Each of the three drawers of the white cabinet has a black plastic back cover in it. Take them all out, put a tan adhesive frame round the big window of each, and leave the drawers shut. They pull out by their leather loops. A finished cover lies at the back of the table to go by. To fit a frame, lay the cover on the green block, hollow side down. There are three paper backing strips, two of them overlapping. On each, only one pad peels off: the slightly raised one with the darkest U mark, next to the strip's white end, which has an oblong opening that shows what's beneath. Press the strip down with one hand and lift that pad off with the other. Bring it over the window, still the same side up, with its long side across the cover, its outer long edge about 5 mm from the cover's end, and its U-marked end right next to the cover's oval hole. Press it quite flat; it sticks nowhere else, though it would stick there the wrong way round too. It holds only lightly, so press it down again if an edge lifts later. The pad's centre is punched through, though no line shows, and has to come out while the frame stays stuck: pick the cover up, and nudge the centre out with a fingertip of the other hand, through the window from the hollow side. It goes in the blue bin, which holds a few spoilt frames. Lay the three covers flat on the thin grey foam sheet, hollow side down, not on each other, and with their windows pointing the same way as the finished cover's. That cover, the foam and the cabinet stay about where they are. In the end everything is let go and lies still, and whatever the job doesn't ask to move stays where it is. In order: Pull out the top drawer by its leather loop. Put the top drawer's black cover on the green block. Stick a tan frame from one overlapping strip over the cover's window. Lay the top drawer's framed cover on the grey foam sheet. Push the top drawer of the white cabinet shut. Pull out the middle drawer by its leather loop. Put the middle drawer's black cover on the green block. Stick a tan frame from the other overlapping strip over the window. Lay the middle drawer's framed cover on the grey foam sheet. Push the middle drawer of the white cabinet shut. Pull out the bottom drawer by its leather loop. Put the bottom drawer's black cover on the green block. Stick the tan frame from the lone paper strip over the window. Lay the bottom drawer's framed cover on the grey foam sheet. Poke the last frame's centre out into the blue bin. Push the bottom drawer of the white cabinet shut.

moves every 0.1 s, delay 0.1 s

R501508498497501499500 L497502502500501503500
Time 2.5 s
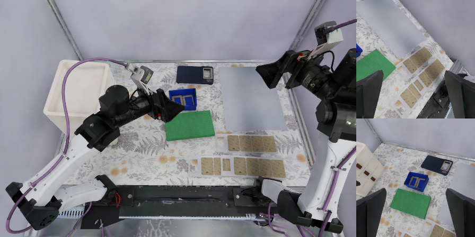C559 R559611361452514587587523545088 L494646354579516560559452435088

R502516497494501498500 L494504504500502506500
R504531494489503496500 L490507507500504511500
R505543493484503494500 L486506509502507515500
R505540494486503494500 L488499506503507513500
R506541492485504493495 L487499503504509515494
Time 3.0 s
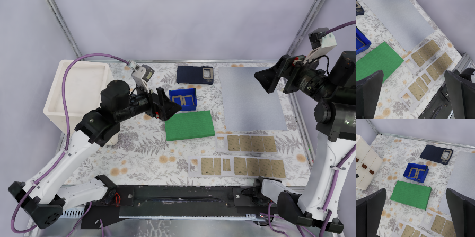C559 R560618360454524585588526540088 L490650357577525559563457436088

R507544491484504492495 L487501502503511516494
R506544490484504492500 L486502504503511517500
R507547490483504491500 L484505506502511518500
R508549489482504491500 L484508504502512519500
R508546490484504492500 L485507502502511517500
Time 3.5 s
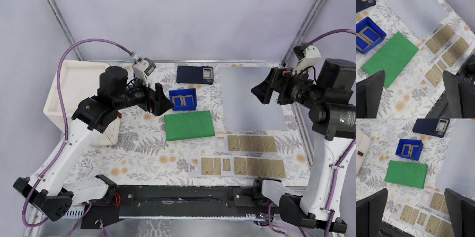C559 R561635357460546580591526530084 L484652361574541553566471431082

R509547489483505491500 L484506503502511518494
R509547489483505491500 L483507502502511518494
R508543489485504491500 L483505503502511517500
R509544490484504491493 L482507504502511518500
R510545489483505491493 L481508504501511519500
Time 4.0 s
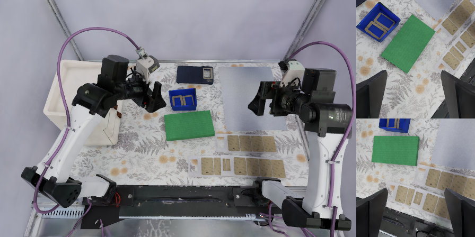C559 R563651353468563570595525521083 L478656365569555547565484426077

R509542490484504492495 L483506504501511517500
R509544489484505492500 L481507505501511518494
R509545489483505492500 L479508505501510519494
R507542489484505493500 L479507506502509518500
R508542489484505493495 L478508507502508519500
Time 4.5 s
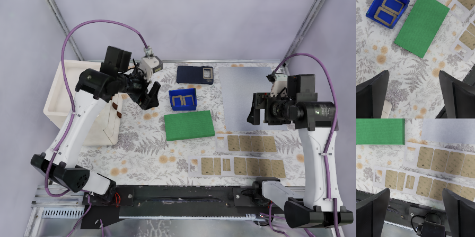C559 R565668350477580556597519513077 L473659368560569540558496419071

R508543489483506493495 L476508508502508520500
R508542490483506493500 L477506508502508519500
R507543490482506493500 L476507509501508519494
R508544489482506493500 L475508508501508520494
R507541489484506493500 L476507507501508519500
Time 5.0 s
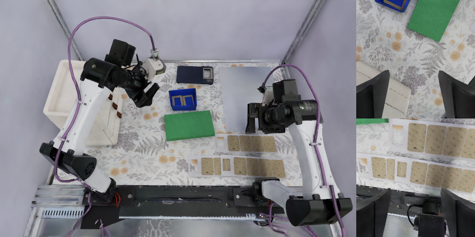C559 R567684346485591538599514505073 L467663372548580536551508414068

R508543490484506493500 L476508508501508519500
R507543492485505492500 L475507508501508520500
R507540494486505493500 L476506509501507519500
R507540494486505493494 L474507511501508521494
R507538494487505493494 L471509512501509524494
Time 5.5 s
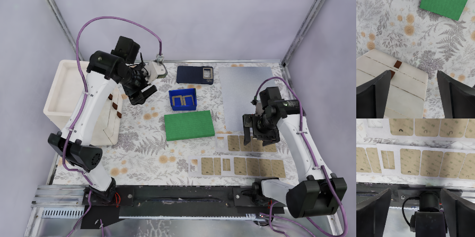C559 R569700341494598517600506498072 L460667376532589533540519410065

R506528496491504494500 L468510513501510526493
R504516498495503496500 L466511514501510528500
R503505501499502497500 L465512514500510529495
R502501501 L465512514500510529500
R502501499 L464515514500510529494
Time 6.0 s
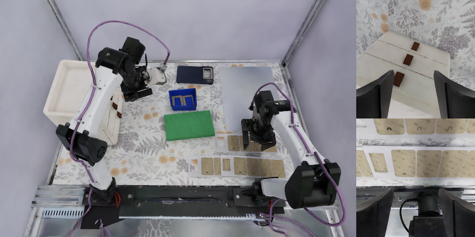C559 R571708340499600508600502495067 L450672381509594532524529407056

R501501499 L463519513498510530500
R501501499 L464526512497508529494
L467525513499506525500
L471524512499504521500
L477515510501503516500
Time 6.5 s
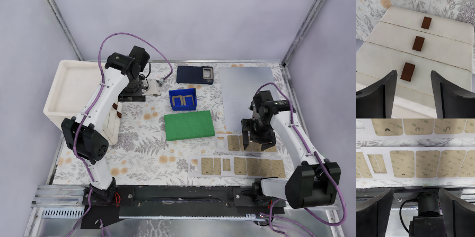C559 R571708340500600508600500494067 L439681384482594528506529405049

L481510509502501512500
L483509507502500509500
L484509504501499508500
L485507502500499507500
L486504502501499506500
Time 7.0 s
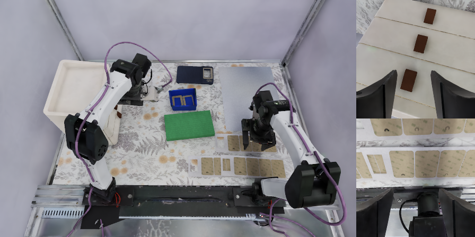C559 R571708340501600507600500494067 L434688386472592528502530405049

L487504501500499505500
L487505500500499505500
L487504500500499505500
L489503499500500505500
L490499499500500504500
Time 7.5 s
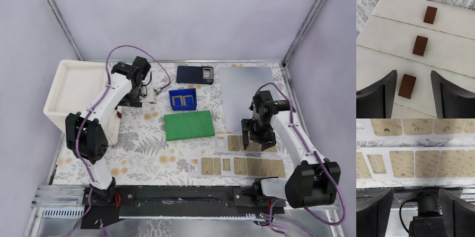C559 R571708340501600507600500494067 L432691387469591527502530404049

L492497499500500504500
L493495499500500503500
L493495499
L493496499
L494496499
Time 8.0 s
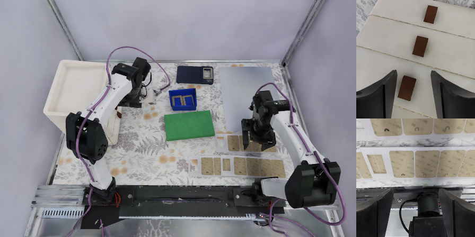C559 R571708340501600507600500494067 L431691387467590528501530405049

L495496498
L497497498
L499498498
L499498498
L499498498
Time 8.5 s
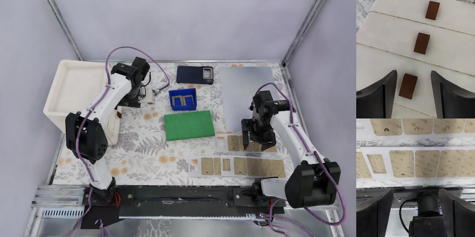C559 R571708340501600507600500494067 L430691387466590528501530405049

L500498498
L500498499
L501498500
L501498500
L501498500
L501498500
L501498500
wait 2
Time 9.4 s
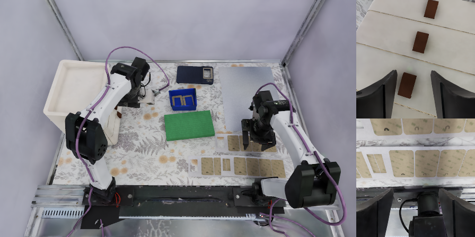C559 R571708339501600507600500494067 L430691387465590527501529404049

hold
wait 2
L496498502501500500495
L492496503502500500495
L488494504503500500493
L485493505504500500500
